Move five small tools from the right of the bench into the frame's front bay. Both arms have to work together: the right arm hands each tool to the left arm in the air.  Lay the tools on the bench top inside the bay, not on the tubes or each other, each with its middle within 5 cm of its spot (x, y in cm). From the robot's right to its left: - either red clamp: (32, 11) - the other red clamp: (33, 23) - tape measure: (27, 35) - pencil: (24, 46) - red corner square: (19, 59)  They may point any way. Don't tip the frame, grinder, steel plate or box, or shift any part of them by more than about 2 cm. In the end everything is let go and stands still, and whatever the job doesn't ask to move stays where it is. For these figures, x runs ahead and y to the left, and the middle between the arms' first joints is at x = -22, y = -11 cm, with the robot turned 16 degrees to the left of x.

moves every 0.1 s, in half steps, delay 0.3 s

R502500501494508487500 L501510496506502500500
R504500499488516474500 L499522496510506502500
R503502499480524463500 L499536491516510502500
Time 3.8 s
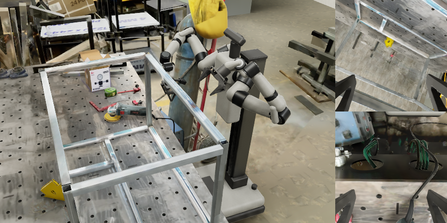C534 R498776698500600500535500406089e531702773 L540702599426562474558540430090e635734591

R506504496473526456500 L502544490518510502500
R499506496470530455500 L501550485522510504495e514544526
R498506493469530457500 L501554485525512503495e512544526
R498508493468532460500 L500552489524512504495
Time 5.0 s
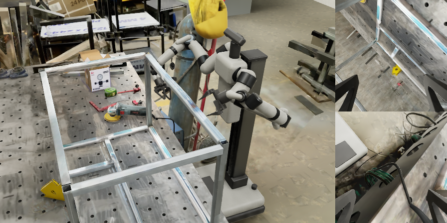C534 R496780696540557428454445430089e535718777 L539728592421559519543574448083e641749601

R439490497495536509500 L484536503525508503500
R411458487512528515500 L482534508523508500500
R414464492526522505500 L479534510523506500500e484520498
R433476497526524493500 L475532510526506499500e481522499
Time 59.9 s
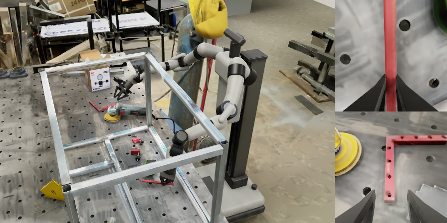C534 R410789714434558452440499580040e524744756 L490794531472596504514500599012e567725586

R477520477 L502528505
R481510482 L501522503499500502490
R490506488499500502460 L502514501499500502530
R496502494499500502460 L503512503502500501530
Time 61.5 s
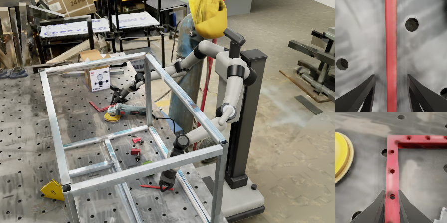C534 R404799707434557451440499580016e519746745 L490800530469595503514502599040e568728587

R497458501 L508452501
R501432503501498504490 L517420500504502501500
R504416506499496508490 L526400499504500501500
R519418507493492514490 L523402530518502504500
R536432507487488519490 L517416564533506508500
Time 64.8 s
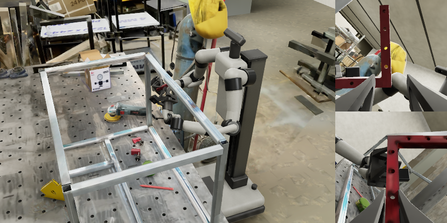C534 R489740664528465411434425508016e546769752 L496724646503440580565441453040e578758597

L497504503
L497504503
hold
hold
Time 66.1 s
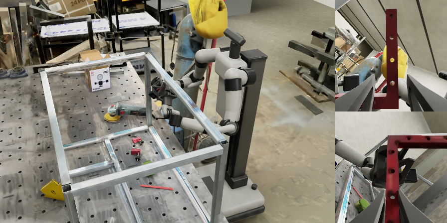C534 R489740664529465411435425509016e545769751 L494719654501440580565439454040e575760600

L502494505500502500460
L500500500497502501475
L500500500500502500485
L503498499500502500484
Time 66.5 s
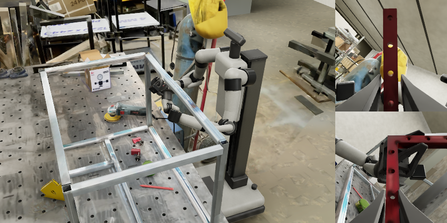C534 R489739664529465411435425509016e545769751 L495716658501440580564439453016e574760602

L503498499500502500484
hold
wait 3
R500502500500500500525
R500502500502500501525
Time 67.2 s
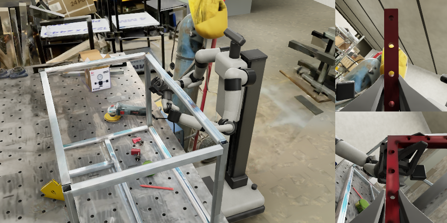C534 R489739664529465411435425509016e545769751 L495716658502440580564439453016e574760602

R498502499500500500521
hold
hold
hold
hold
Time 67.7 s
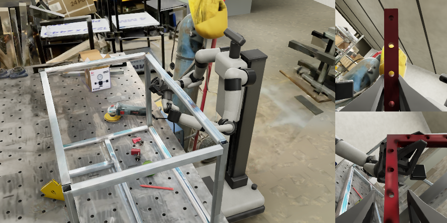C534 R489740664529465411435425509039e545769751 L495716658502440580563439452016e574760601

R494508521 L501512475494496500490
R486518544 L502526448487492500490
R476532566 L504540412475486499490
R473534580 L510548397469484497490
R475530568 L511550389465480496490
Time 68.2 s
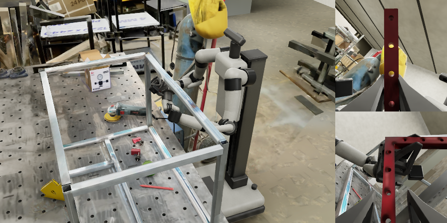C534 R488741668530463412435425509039e545768752 L496718653501443582565438456016e576758598

R481524553 L512548392463480495490
R490512528 L513550390462480493490
R497506509 L513552388462478493490
Re491484512 L511550389462478494490
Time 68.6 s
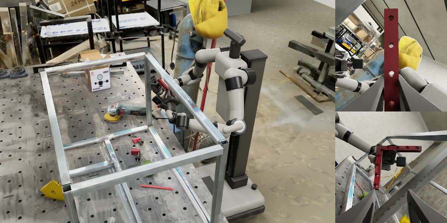C534 R484746682529463412435425509039e544765756 L497727632489464593568429481016e585750588

Re491482514 L509552388462478494490
L509552388462478493490
R497498503 L508550386462476493490
L504550389461476490490
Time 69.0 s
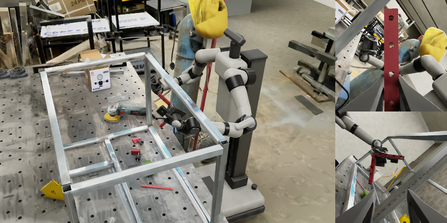C534 R484747683530465411435424508039e543764758 L499737610474491596565425511016e594740581

L504550389461476490490
L502548390459476489490
L497544390459476489490
Re493488508 L493546391457476489490
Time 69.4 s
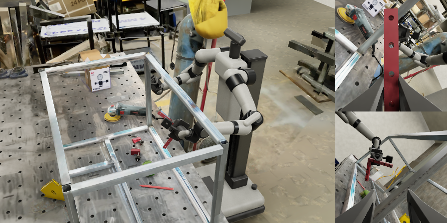C534 R483747683530465411435424509039e542763758 L501749587458519589555428541016e598731577

Re493488508 L492550393458476487490
L492548395457474489490
L490544394459474489490
L488548398460476487490
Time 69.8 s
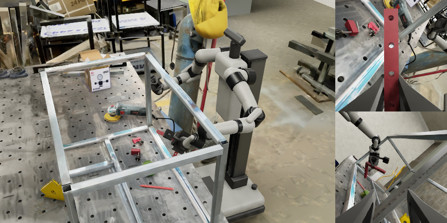C534 R484747683530465411434425508039e542762759 L501759565449547572540439569016e598726576

L488552400460476487490
L484548403459476489490
L484550403460476487490
L485554407462476488490
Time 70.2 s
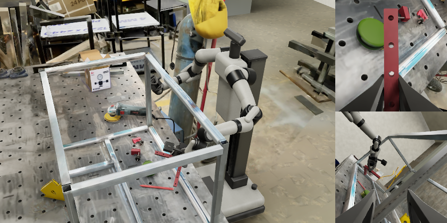C534 R483747683530465411435425508039e542761759 L500770544444570545520459589016e593724577

L481554412464476489490
L483558424467480490490
L483558436471484492490
L485550460481490495490
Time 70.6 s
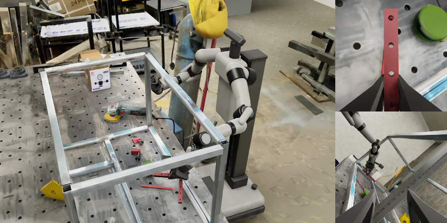C534 R483747683529465411435424509039e542761759 L498782523447584514500484599016e584726579

L486540480488494498490
L485512488493498502490
L490496492
L495490492
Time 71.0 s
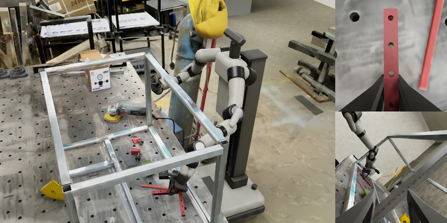C534 R483747683529465411435425509039e542761759 L497795515452588499492497600016e574728583

L496492492
L496492492
L498494495e504506499
L499496497e504508499
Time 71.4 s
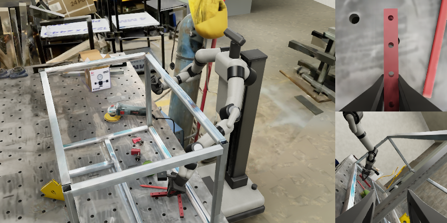C534 R483747683529465411435425508039e542761759 L496795514451587498492498600016e572728584

hold
L504506501
L504506501
L502502501
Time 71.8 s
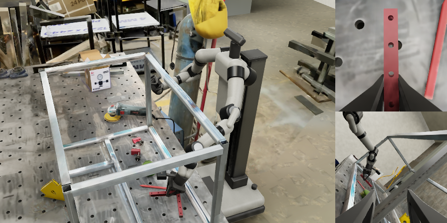C534 R483747683529465411435425509039e542761759 L495793514450586496492499600016e572728584

L502502501
hold
hold
hold
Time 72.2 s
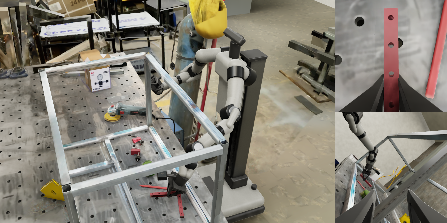C534 R483747683529465411435425509039e542761759 L496794514451587496491499600016e572728584

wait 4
L499514497499500504490
L499528496496500505490
L501534496
L503536499497498501490
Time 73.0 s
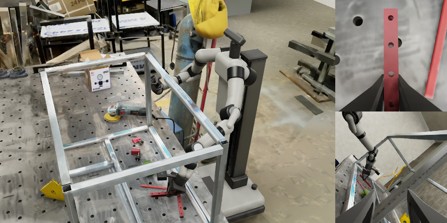C534 R483747683529465411435425509039e542761759 L496794514450586496492499600016e572729584

L501518498497498503525
L499504496496500501525
L501500496496500499521
L505506498
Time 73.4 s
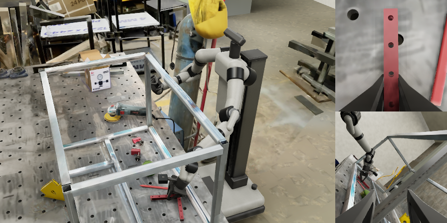C534 R483747683529465411435425509039e542761759 L495799514448585496491500600019e572731585

L503506499
L503508497
L503506499
hold
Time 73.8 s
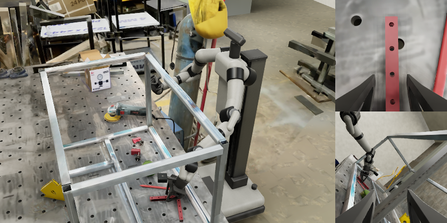C534 R483747683529465411435425509039e542761759 L495798513447585495491501600040e572732585

hold
hold
hold
L506486500
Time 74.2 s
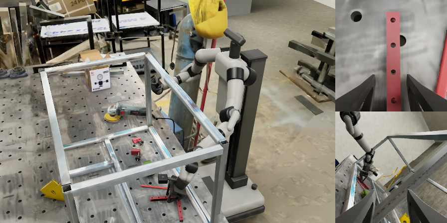C534 R483747683529465411435425509039e542761759 L496799513448585494491501600040e573732584

L513470500
L527444497
L541432494
L542412496
L544400497
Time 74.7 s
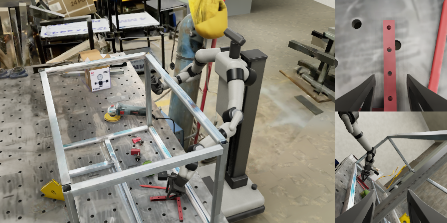C534 R483747683529465411435425509039e542761759 L496792514447584495492501600040e579731582

L536404496
L532416495
L518458502
L505488504e504504499
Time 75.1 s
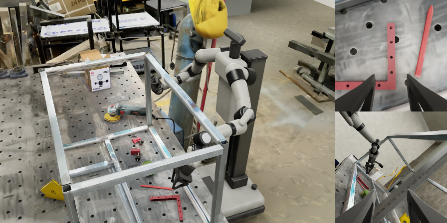C534 R483747683529465411435425509039e542761759 L503773514448585493491503600040e589727578

L502506505e499512502
L502506507
L500502506
L501498504
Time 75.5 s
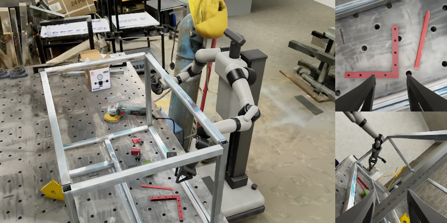C534 R483747683529465411435425509039e542761759 L505768513448585493491503600040e592723576

hold
hold
hold
hold
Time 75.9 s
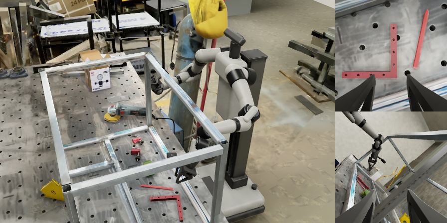C534 R483747683529465411435425509039e542761759 L505768514448585493491502600040e592724576

hold
hold
hold
hold
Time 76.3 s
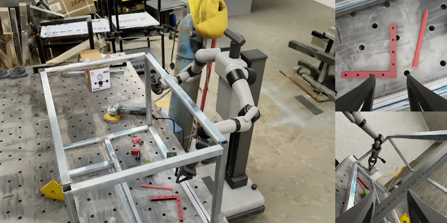C534 R483747683529465411435425509039e542761759 L505768514448585494491502600040e592724576

hold
hold
hold
hold
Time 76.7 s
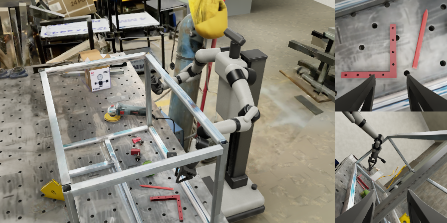C534 R483747683529465411435425509039e542761759 L505768514448585494491502600040e592724576

hold
hold
hold
hold
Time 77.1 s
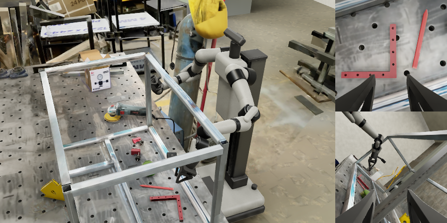C534 R483747683529465411435425509039e542761759 L505768514448585494491502600040e592724576

done
